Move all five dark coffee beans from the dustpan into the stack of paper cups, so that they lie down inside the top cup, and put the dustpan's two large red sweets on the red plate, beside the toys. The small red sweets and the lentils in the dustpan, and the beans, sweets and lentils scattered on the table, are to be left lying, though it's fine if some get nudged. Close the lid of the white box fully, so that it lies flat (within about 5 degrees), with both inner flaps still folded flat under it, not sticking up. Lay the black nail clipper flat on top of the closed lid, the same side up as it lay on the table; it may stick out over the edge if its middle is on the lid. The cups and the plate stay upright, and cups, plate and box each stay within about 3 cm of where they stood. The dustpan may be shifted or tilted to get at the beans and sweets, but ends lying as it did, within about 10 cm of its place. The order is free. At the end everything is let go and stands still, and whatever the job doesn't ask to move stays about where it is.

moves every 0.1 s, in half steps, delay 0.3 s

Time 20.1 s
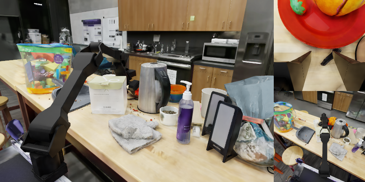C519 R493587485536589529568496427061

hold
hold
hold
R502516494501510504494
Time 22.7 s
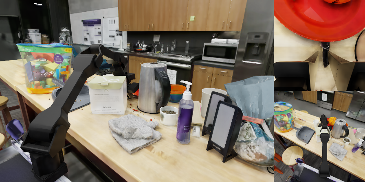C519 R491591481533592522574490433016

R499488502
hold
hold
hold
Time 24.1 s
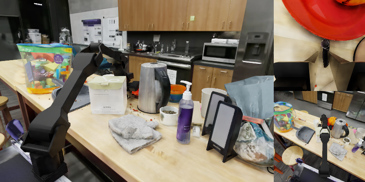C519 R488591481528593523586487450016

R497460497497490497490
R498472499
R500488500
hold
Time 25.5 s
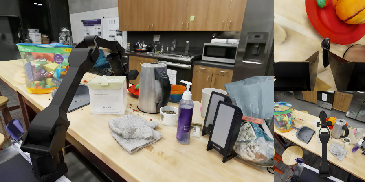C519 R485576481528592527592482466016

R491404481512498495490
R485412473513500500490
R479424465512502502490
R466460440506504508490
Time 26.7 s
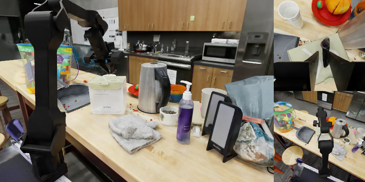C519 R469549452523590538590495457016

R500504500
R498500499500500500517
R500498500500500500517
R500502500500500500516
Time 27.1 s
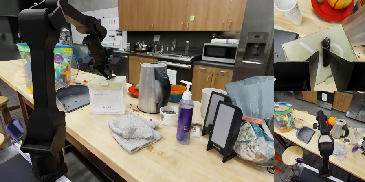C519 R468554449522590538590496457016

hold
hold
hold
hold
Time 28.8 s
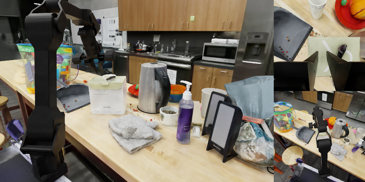C519 R450550454508595531599490508017

R394536498485412500500
R418530494489434501500
R441524495493452502500
R473512498498478501500
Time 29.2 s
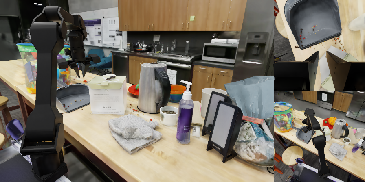C519 R430556454493598519578494562017

R489504501500492500500
hold
hold
R489530501498500491500
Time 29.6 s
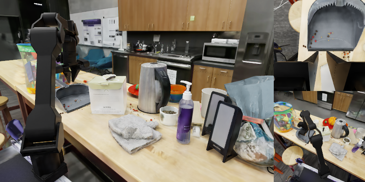C519 R419560453487599511557498582017

R479562500497500482500
R470600495498500472500
R469618493499500468500
R479602494500500479500
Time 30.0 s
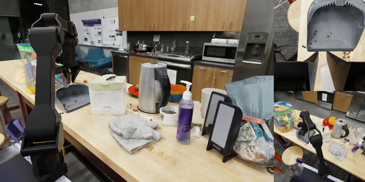C519 R418564453491599511558496582017

R492574498500500492500
R499534502
R500512500
hold
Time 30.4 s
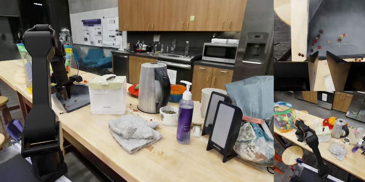C519 R413584451507599510556487582017

hold
hold
hold
R499512498498488499500
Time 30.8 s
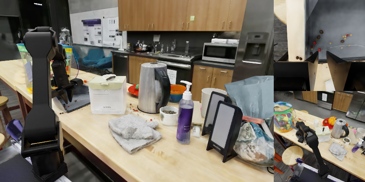C519 R413587451507599510556487582017

R499524496498476501500
R499528496498482499500
R501524498500494500500
R500516500
R499510502
R500504500500500500482
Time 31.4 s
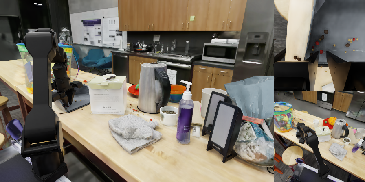C519 R413591451506599510547489588017

R500504500500500500482
R499504498
R501504498
R501504498
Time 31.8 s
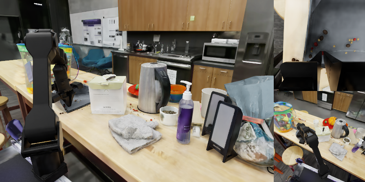C519 R414592451506599511548488587000

hold
R501492498
R499482498
R500470500
R499460502
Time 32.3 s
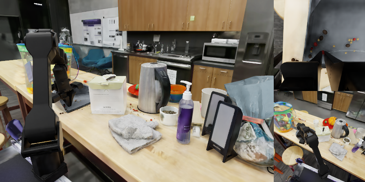C519 R414592451506599511548487587003

R499470504
R499486504
R499496502
R499496502
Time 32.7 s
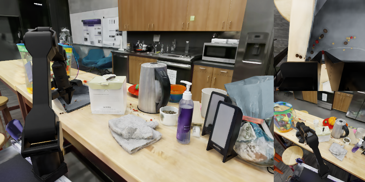C519 R413588450506599510547489587003

R499494504
R501496502
R499496504
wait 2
R499470502
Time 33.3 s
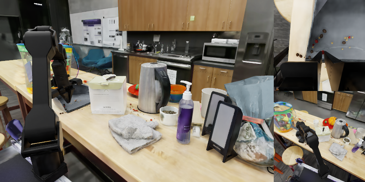C519 R413587451506599510547488587003

R501442502
R502402513510500503497
R503376520517500505497
R506364523524500505497
R509364517525502506497
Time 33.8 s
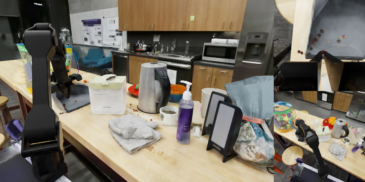C519 R413579451506599511547488587003

R529374529529504507497
R550384544534506506497
R576422567533508501497
R592456582533510501497
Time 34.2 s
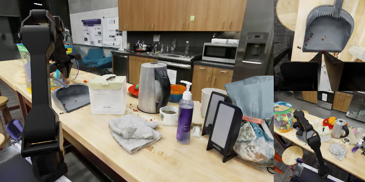C519 R415553456502596527549476584003

R606482586530510498497
R609498583526512495497
R614500574525512493497
R619498569525512493497
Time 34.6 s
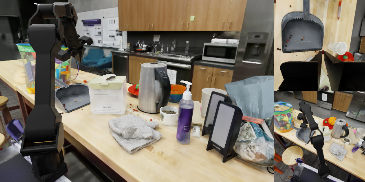C519 R434538472503587550555457572003

R625496558524512490497
R627492550524512488497
R630496541520512487497
R631498535520512487497
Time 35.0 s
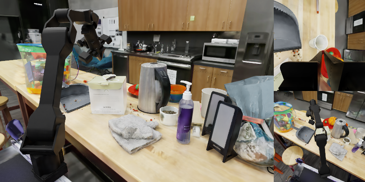C519 R454539485510578562558445560003

R626520525512510487497
R619538521507510490497
R592570515495508494497
R566592509487506500497
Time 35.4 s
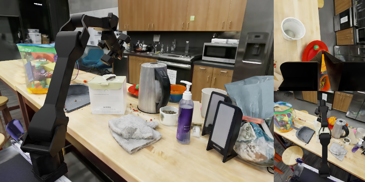C519 R481538493522567571557432547003

R536608505480504504497
R523616501475502507497
R515610498477500506497
R514606496480498504497
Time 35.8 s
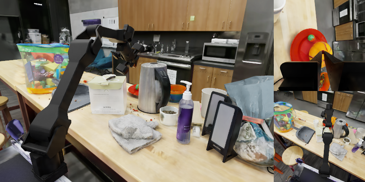C519 R498553495527570567558433546003

R511592497486496504497
R511582499489496503497
R509566498493498502497
R508554500496500501497
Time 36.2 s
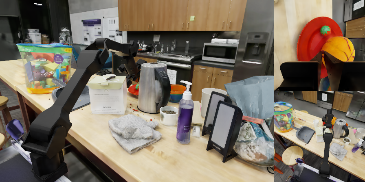C519 R501575494524580555560443556003

R504528499
R500510500
hold
hold
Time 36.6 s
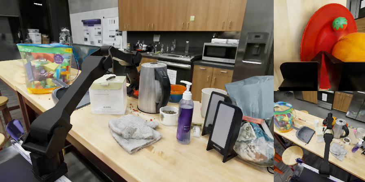C519 R503588494522583552560447559003

hold
R500500500500500500514
R500502500499500502514
R500500500498500499512
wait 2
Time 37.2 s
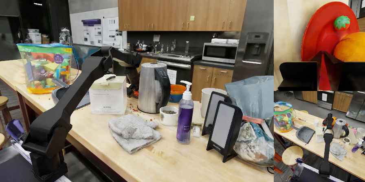C519 R503588494522583552560447559019

hold
hold
R498472501504500499500
R491444502507500498500
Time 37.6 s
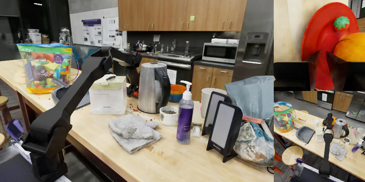C519 R502588494522583551560447560017

R487412502511502497500
R482394503513502498500
R455388503515494498500
R434388505515488498500
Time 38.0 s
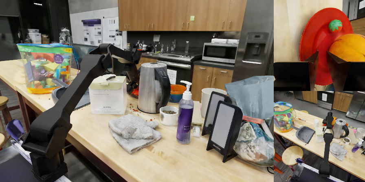C519 R501579494523580555560444557017

R414394501515482500500
R407396497515480500500
R397412488510476503500
R389426481505474504500
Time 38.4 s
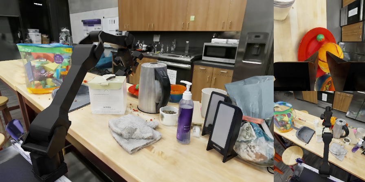C519 R492559495521575563556438555017

R378448474498470508500
R369464469491468508500
R368482461485468508500
R369494455483468509500
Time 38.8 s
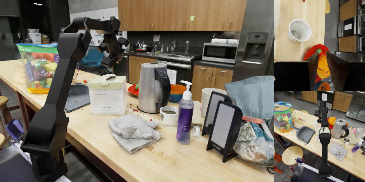C519 R471541493508571570549436559017

R369510449478466510500
R373522443476466510500
R386546443472470508500
R393568445469472507500
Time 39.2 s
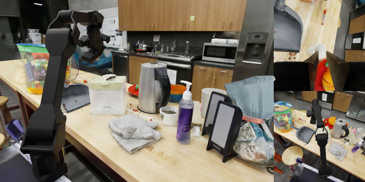C519 R444538485488577562537445575017

R410592450467476505500
R424608454468478503500
R439616453468482501500
R444618450468484501500
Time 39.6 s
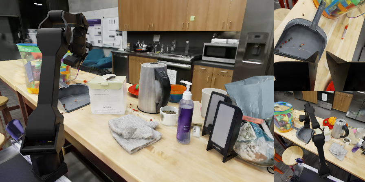C519 R421547473473586542523463590017

R454616451471486500500
R461612455475488499500
R479588473485494500500
R491566487494498500500
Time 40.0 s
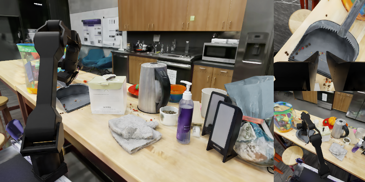C519 R409570463468593519512484598017

R499532498
R498510499
hold
hold
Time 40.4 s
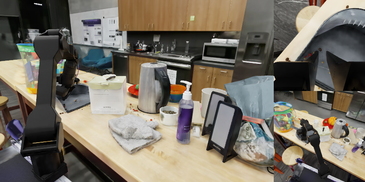C519 R405587458468594509507493599017

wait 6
R491512502500512500500
R483526501502524501500
R486530498500518500500
R494524498
R500514500
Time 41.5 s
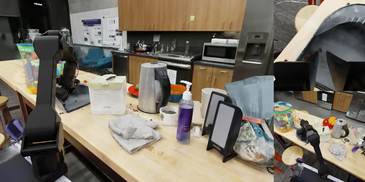C519 R404589458469594512515492599017

R501512498
R500506500500500500483
R501504498500500500483
R501506498500500500495
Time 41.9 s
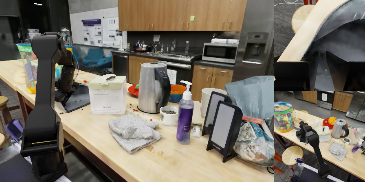C519 R403591458469594513518492598017

R501506498500500500495
R501506498498500499495
R502492499
R504482501
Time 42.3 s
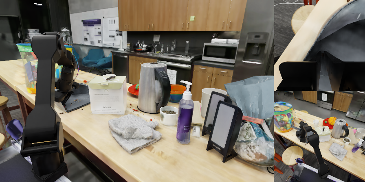C519 R402591458469594514518491598005

R503472503
R505462506
R503474503
R501488502
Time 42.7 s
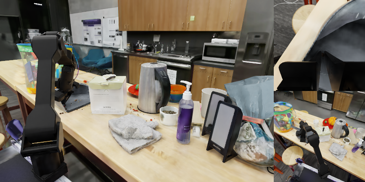C519 R403590458469594513518493598005

hold
hold
R504472507502502501495
R511448514502506501495
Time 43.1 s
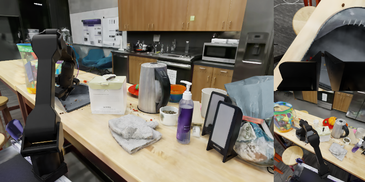C519 R403586459469594513518492598005

R539434545506532502495
R562436571510556503495
R581442587515574506495
R588448589516580509495
R596454585518582516495
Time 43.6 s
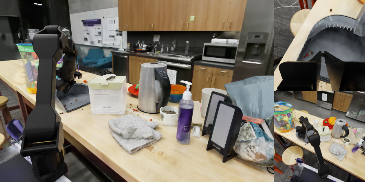C519 R408576464470594519531490595005

R601456582520582518495
R606462578523582519495
R610466572525580522495
R613474563527578527495
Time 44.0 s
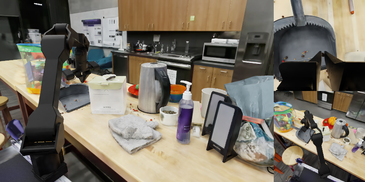C519 R426567483482588543577485562005

R613474557529574528495
R580500553521552519495
R550524555513530512495
R520538546505510504495
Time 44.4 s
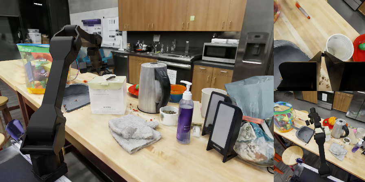C519 R449561497500577563599492510005

R510540536
R503522520
R500506506
R499494502
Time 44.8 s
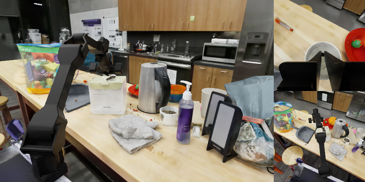C519 R459567508508573568599499489005

hold
hold
hold
hold
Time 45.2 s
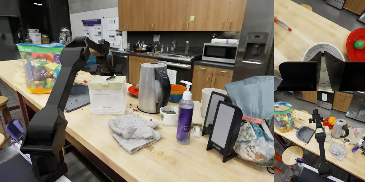C519 R459568509508572568599499489005

R498498499502500501514
R501502498499500502514
R498502499499500502512
hold
hold
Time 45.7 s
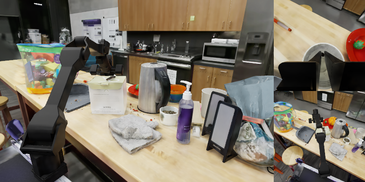C519 R459568509508572569599499489013

hold
hold
R497476480
R497452462500498500500
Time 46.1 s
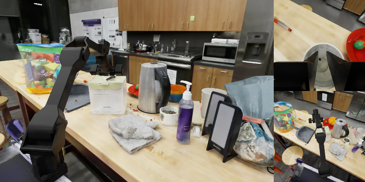C519 R459568509508572569599499489018

R477454449492480485500
R458472446483464472500
R439498446475442459500
R430512448470430454500
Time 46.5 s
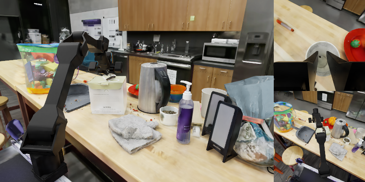C519 R458562504507573568600498491018

R431522446471422452500
R433528445472420454500
R434536441473416457500
R437536439475414459500
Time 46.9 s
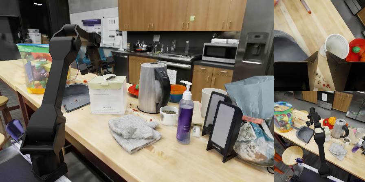C519 R445562493502582556590474534018

R440538434475414463500
R443538433477414466500
R446536430476412470500
R450534429475410472500
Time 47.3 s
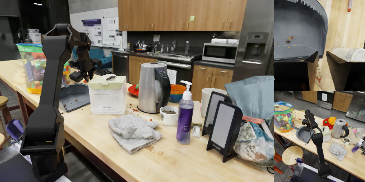C519 R432569480498592540545465582018

R453530426476408476500
R458528425477408481500
R464530431479416485500
R469536436479424487500
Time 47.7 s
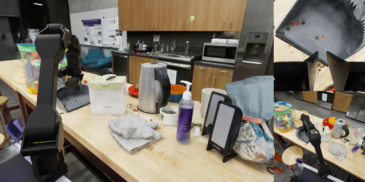C519 R421576465497598521482479596018

R482544461488454492500
R492552483495478496500
R499536496
R500512500
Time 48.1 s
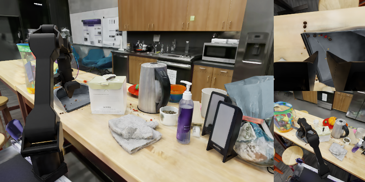C519 R415582451498600505432495573018

hold
hold
hold
hold
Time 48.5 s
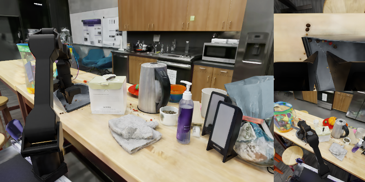C519 R415587449499600503428497570018

R497510480499488498500
R499520462497478497500
R495522467497484497500
R494518484
R495514496
R499516498
R500512500
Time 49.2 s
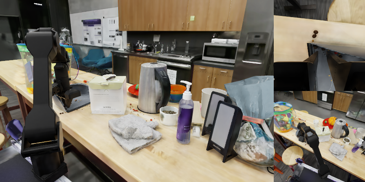C519 R414591444500600502422499562018

R500512500
R502508499500500500490
R502504499500500500490
R502506499
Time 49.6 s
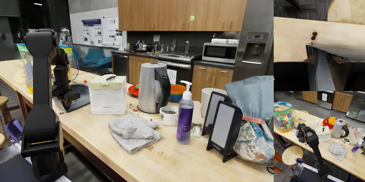C519 R414593444500600502422499563018

R501504498
R503504497
R501504498
R504490501
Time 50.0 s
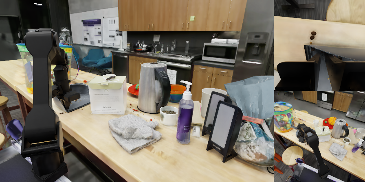C519 R413593444499600503422497562008

R507478504
R508468509498500499492
R505462510500500500492
R504474507502500501494
R501490502502500501494
R499496502502500501494
